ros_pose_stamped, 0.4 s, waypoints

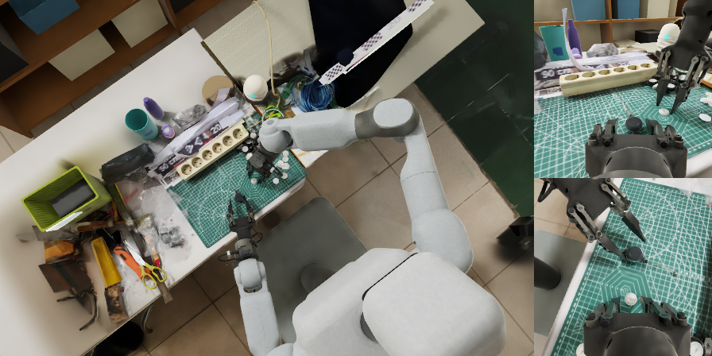R 464 -11 16, -12 36 -93, 95 31 0, 35. L 440 79 24, 83 -37 -43, -40 -91 0, 50. Camera 261 85 1481, 12 -9 -99, -59 -81 0
right_pose: {position: {x: 0.4643, y: -0.0107, z: 0.0159}, orientation: {x: -0.575, y: -0.795, z: -0.112, w: 0.157}}
right_gripper: {position: 0.0351}
left_pose: {position: {x: 0.4399, y: 0.0793, z: 0.0243}, orientation: {x: 0.826, y: -0.175, z: 0.524, w: 0.110}}
left_gripper: {position: 0.0504}

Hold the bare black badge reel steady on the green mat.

right_pose: {position: {x: 0.4645, y: -0.0106, z: 0.0139}, orientation: {x: -0.575, y: -0.795, z: -0.113, w: 0.155}}
right_gripper: {position: 0.0340}
left_pose: {position: {x: 0.4445, y: 0.0759, z: 0.0201}, orientation: {x: 0.828, y: -0.172, z: 0.522, w: 0.107}}
left_gripper: {position: 0.0495}
